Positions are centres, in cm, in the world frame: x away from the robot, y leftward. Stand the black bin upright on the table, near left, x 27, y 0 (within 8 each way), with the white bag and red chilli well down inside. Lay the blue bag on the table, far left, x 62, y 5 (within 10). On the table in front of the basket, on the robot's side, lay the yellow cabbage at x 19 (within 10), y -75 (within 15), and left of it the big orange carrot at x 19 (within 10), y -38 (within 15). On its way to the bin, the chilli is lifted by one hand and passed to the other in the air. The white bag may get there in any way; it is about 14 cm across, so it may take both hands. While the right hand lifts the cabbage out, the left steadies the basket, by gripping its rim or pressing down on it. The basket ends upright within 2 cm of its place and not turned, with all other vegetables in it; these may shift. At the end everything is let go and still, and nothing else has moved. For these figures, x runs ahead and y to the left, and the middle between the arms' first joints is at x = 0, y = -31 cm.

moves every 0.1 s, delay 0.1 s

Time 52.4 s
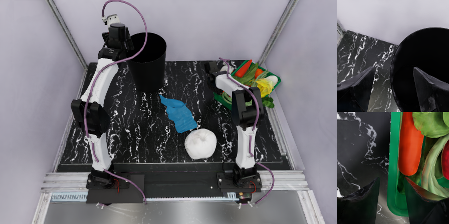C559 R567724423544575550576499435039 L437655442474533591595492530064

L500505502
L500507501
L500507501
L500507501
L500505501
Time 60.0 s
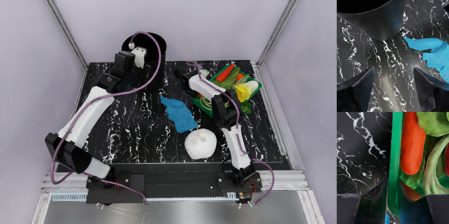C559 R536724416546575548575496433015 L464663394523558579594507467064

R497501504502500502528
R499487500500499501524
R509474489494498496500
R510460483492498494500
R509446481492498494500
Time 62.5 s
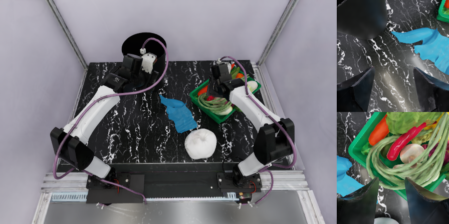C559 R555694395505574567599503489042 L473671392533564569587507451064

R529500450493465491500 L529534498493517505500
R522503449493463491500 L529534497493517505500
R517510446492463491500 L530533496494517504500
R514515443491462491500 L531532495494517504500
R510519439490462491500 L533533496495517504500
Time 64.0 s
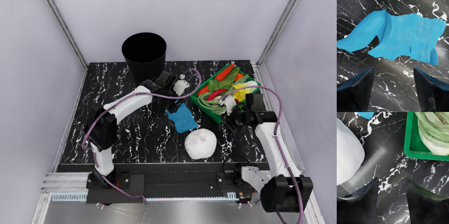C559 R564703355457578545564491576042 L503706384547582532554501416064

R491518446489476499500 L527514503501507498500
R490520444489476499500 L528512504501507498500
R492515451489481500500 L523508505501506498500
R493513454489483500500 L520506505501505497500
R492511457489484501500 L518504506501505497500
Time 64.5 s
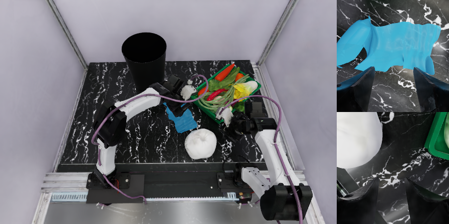C559 R562707346452580536548490587042 L509713382547584526549500413064

R492513456489484501500 L518503506502505497500
R493512457489485501500 L519504505502505497500
R493510458489486501500 L517505504501504498500
R493509460489487502500 L516504504501504498500
R493509460489488502500 L515504505501504498500
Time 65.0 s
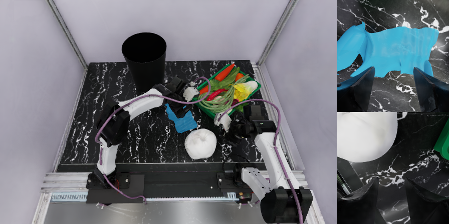C559 R561709341449581530538490592042 L513716382548584525546500411064

R493509460489488502500 L515504504501504498500
R494508462489490502500 L514502505501504497500
R494506465489491502500 L513500505501503497500
R495505467489492502500 L511498506502503497500
R496505469489493502500 L510498506502502497500
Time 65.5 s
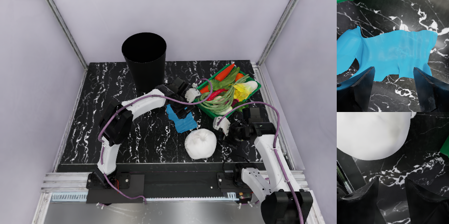C559 R560710338448581527533490594042 L514718382548585523545499411064

R496505469489494502500 L509498506502502497500
R496505469489494502500 L509498505502502497500
R497504470489495502500 L508498505501502498500
R498505473489496501500 L506499503
R499505477490497501500 L503499501
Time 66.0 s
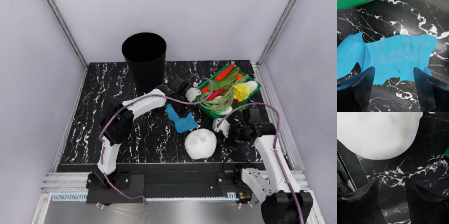C559 R559710336446581523529492595042 L516717383550583524544499410064

R500504481491499500500
R501503485492500500500 L499501498
R501503489494501500500 L499501499
R501502494496501500500
R501501498
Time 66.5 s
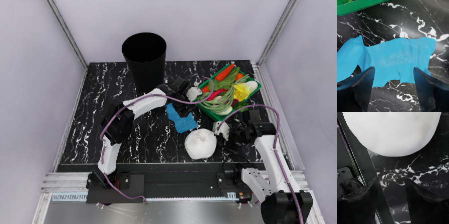C559 R559711331445582516527499596042 L517717383551583524543499410064

R500500500
hold
L498501499
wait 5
R500499502
R501499502 L502512501
R501499502 L504521502
R501499502 L506528502
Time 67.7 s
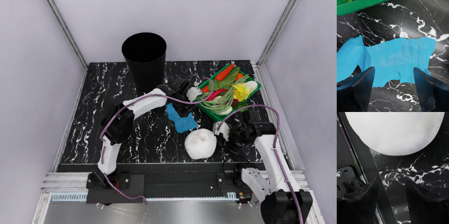C559 R559712330445582515527501596042 L517717383551583524543499410064

L507531503
L507528502
L506522502
L505517502501498499500
L503516502
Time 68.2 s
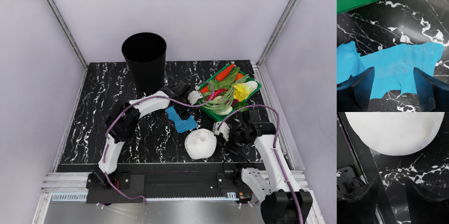C559 R559712330445582515527501596042 L519726384550584522542499409064

L502516501
L501518501
L500518500
L500516500
L500513500
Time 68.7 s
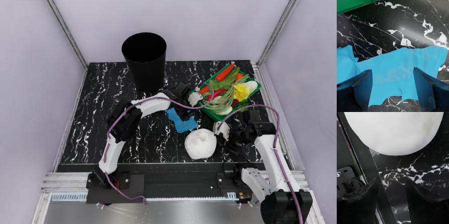C559 R559712330445582515527500596042 L520729384551583523542499409064

L500510500
L500509500
L499509500
L498508500
L498506501
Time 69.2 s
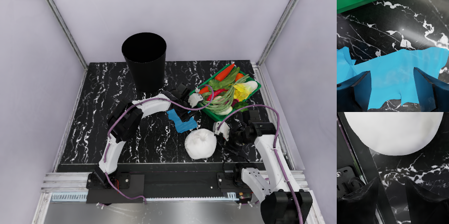C559 R559712330445582515527500596042 L520731384551583523542499409064

L498503501
L498503500
L498503500
L498502499
L498502499
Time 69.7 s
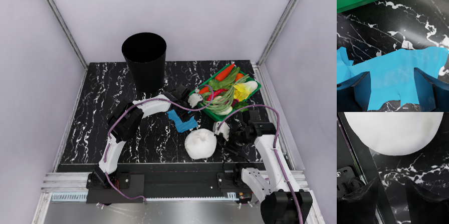C559 R559711330445582515527500596042 L520731385551582524544500410064

L498502499
L498502499
L498502499
L498502499
L498502499
L498502499500500501472
L498502499500500501472
L498502498499501500479
L498502497499501501490
L498502498499501501491
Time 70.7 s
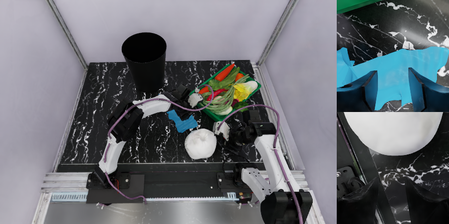C559 R559711331445582516527500596042 L520731385551582525544500410046

L498502497499501501491
L498502498
L498502498
L498502498
L498502498
L498502498
L498502498
L498502498
L498502498
L498502498
L498502498
L498502498
L498502498
L499502498
L487502489499500500506
L475502480
L466502473499499500500
L459502473498498501500
L458502479499496501500
L456502483499496501500
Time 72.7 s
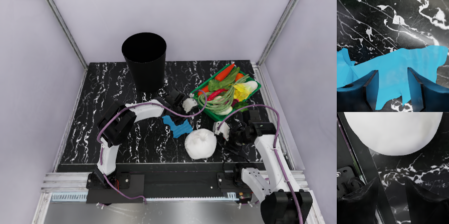C559 R559711331445582516527500596042 L512731377553582524542500409044

L452502488500495501500
L450502493500496502500
L449501497500496502500
L448501502500496502500
L447501504501496503500
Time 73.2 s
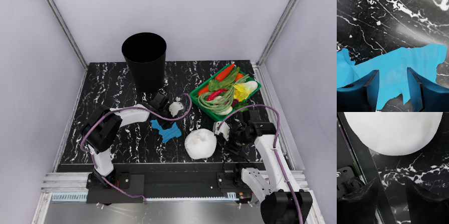C559 R559711331445582516527500596042 L495731371553581524543498410043

L447501505501496503500
L447501506501497503500
L446501507501497504500
L446501507501497504500
L445501506501497504500
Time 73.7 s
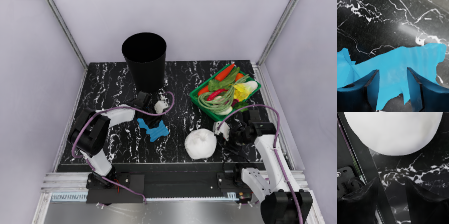C559 R559711331445582516527500596042 L476731374554581525546497411042

L445501506501498504500
L446501506502498505500
L446501507502498505500
L446501506502499505500
L445500507502498505500
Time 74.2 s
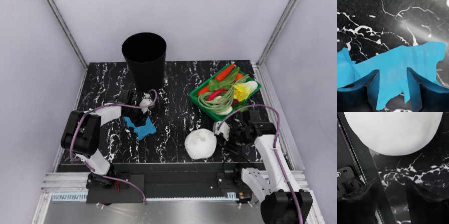C559 R559711331445582516527500596042 L458731376554580526548496412042

L445500510502498506500
L446500514501498507500
L446499518501498507500
L449499526502498507500
L450499531503498507500
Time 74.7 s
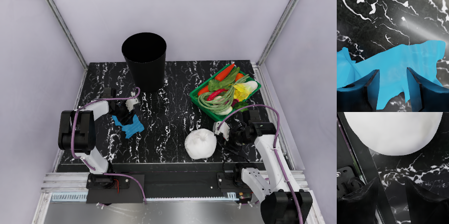C559 R559711331445582516527500596042 L442731379554580526550494413042

L452499534503498507500
L455499541504498507500
L458499546504498507500
L460499549505498508500
L465499553505497508500
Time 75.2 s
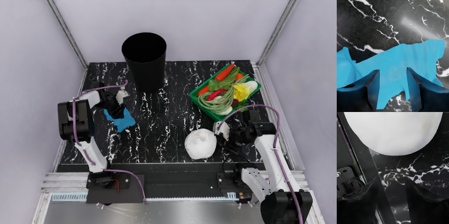C559 R559711331445582516527500596042 L430731388555580525551491414042

L468499556506497508500
L470499558506497508500
L474499560506497508500
L477499560506496508500
L479499558506496508500
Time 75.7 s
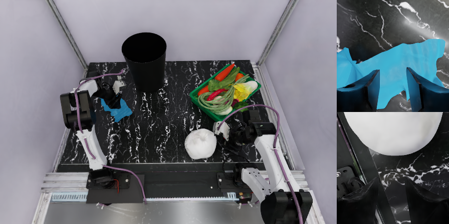C559 R559711331445582516527500596042 L424731405554580525552491415041

L482499546506496508500
L485499540506496507500
L486499536505496507500
L485498539506496507500
L486499538506496507500
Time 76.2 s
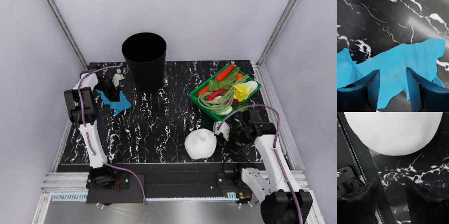C559 R559711331445582516527500596042 L421731416553581526553492415041

L488499533506496506500
L488499530506496506500
L489499529506496507500
L489499530506496507500
L489499530507496507500
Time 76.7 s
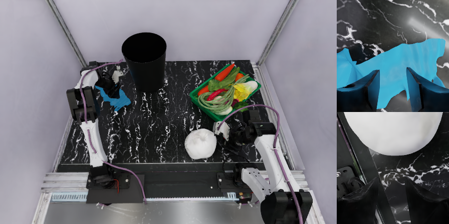C559 R559711331445582516527500596042 L420731421553581525554492416041

L490499530507496507500
L491499526507497507500
L491499524507497507500
L492499522507497506500
L492499522507497506500
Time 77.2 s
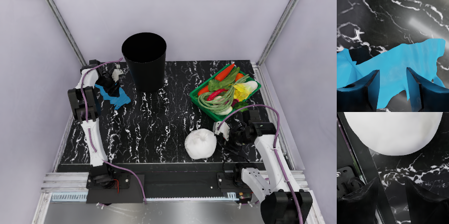C559 R559711331445582516527500596042 L419731424552581526554492417041

L492499522507497506500
L491499522507497507500
L492499520507498506500
L493499518507499505500
L494499516506499504500
